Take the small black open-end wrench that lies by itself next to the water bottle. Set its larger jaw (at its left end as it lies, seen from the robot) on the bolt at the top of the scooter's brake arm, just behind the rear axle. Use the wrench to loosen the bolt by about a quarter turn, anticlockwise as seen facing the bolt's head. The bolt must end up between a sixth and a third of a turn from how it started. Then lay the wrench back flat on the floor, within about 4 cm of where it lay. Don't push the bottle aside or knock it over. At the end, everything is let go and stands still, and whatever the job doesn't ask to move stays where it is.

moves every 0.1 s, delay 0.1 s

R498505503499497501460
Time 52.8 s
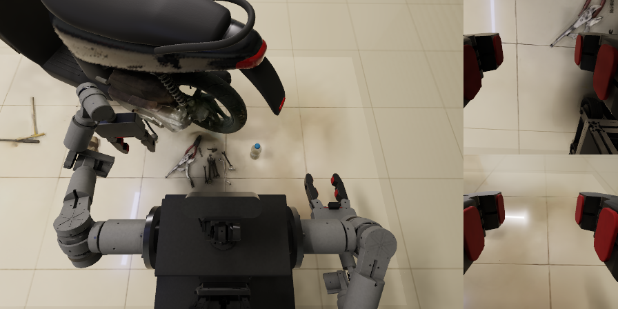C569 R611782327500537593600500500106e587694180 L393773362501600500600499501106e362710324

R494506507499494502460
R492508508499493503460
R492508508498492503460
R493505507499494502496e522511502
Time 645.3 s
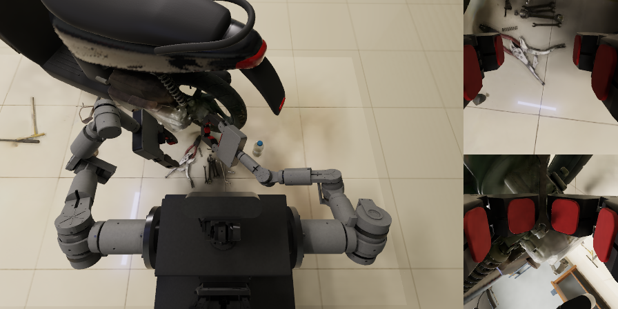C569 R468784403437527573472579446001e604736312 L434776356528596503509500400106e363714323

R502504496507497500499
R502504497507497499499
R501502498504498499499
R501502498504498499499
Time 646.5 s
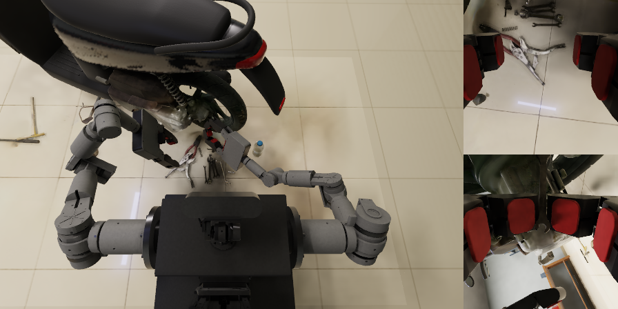C569 R469787400430514570478589461001e605738310 L434776356528596503509500400106e363714323

R501503499504499499499
R501503499504499499500
R501503499504499499500
R501503499505499499500
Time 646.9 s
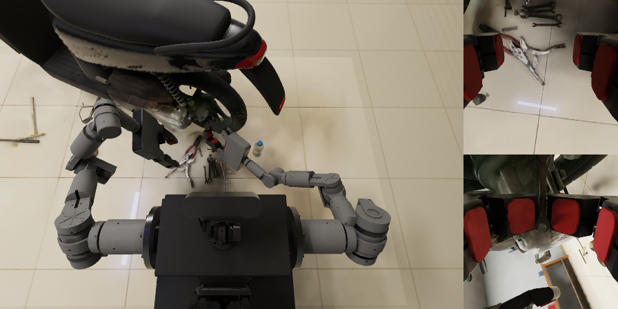C569 R469788400430511570480592466001e604739309 L434776356528596503509500400106e363714323

R500502500503499499500
hold
hold
hold
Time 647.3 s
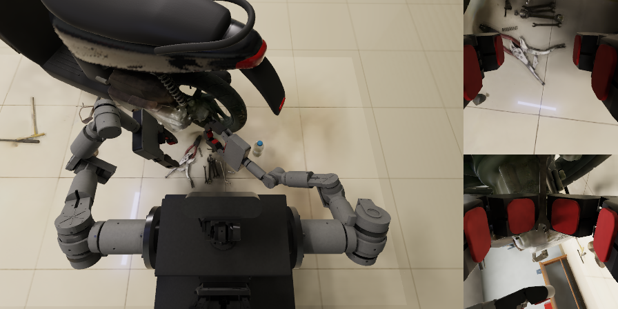C569 R469789399429509570481593469001e602739309 L434776356528596503509500400106e363714323

hold
R501504499505499498500
R500507497510499496500
R500507497511499495500
R500508497511499496500
R500508498511499495500
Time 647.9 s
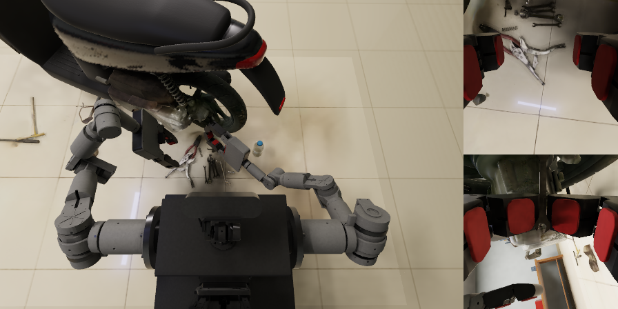C569 R469791399428504570486597480001e598741307 L434776356528596503509500400106e363714323

R499508498511499493500
R500508499511499492500
R501508499511498491500
R501505499507499495500
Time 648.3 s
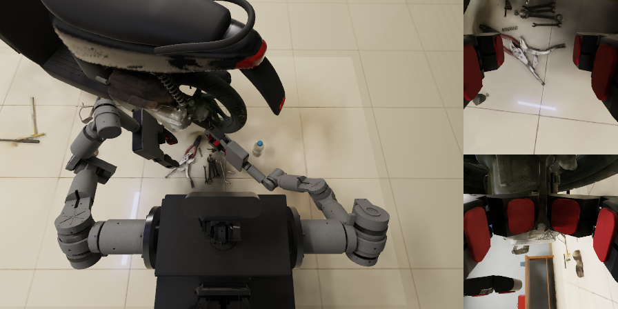C569 R469794398427500569497600496001e592743304 L434776356528596503509500400106e363714323

R501505500506499495500
R501507500507499493500
R501506500507499494500
R501505500506500495500
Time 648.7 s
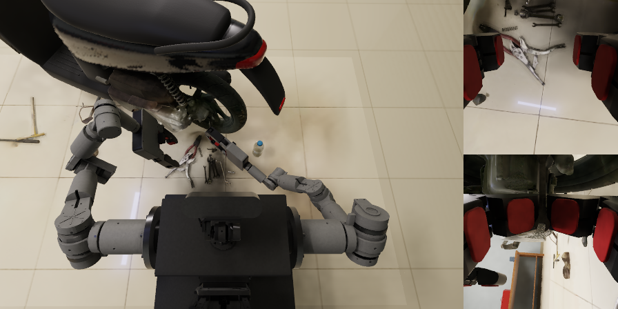C569 R470797398426500567506600506001e590744303 L434776356528596503509500400106e363714323

R501505500506500495500
R501505500506500494500
R500504500505500495500
R501503501504499496500
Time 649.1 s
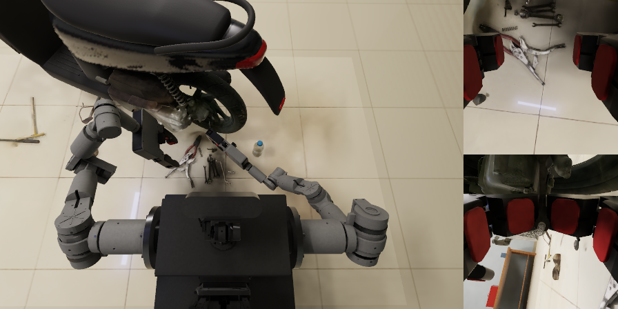C569 R470799398426500567513598514001e587745302 L434776356528596503509500400106e363714323

R501503501504499496500
R501503501504500496500
R501504501504500497500
R501503501504500497500
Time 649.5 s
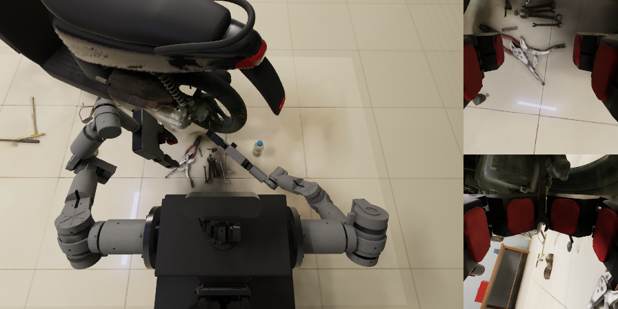C569 R470800398425500567519596520001e586745301 L434776356528596503509500400106e363714323

R501502500503500497500
R501503500503499497500
R501503500503499497500
R501502500503499497500
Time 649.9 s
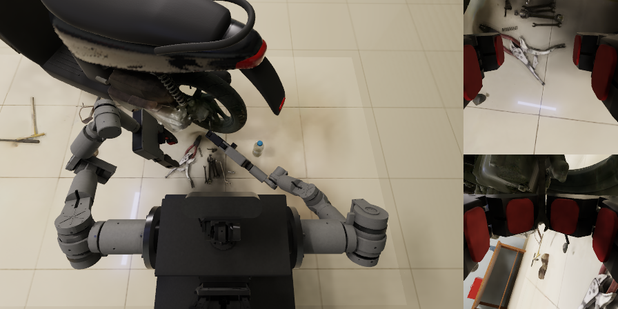C569 R471802398425500566522594525001e584746299 L434776356528596503509500400106e363714323

R502503501503499497500
R502503501504499497500e490503492
R502503501504499498500e489504490
R501502500502499498500
